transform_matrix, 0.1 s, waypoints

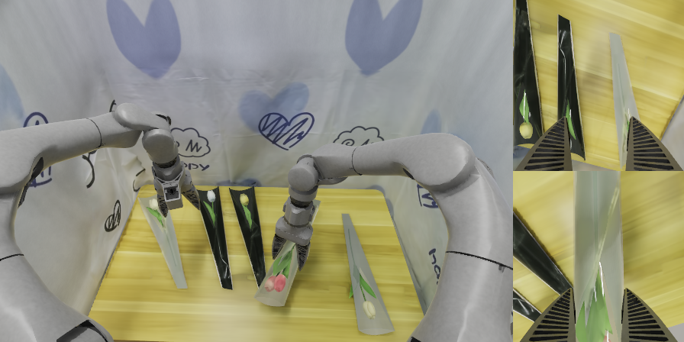R 429 -82 85, -18 8 -98, -41 -91 0, 76. L 543 257 179, 12 4 -99, -30 95 0, 94. Camera -51 -7 937, 71 3 -70, 4 -100 -1
right matrix: 0.897 -0.406 -0.176 0.429 -0.398 -0.914 0.081 -0.082 -0.194 -0.003 -0.981 0.085; gripper: 0.076
left matrix: -0.947 -0.297 0.123 0.543 -0.295 0.955 0.036 0.257 -0.128 -0.002 -0.992 0.179; gripper: 0.094

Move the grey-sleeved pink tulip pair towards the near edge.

right matrix: 0.954 -0.234 -0.186 0.417 -0.231 -0.972 0.036 -0.085 -0.190 0.009 -0.982 0.086; gripper: 0.075
left gripper: 0.095
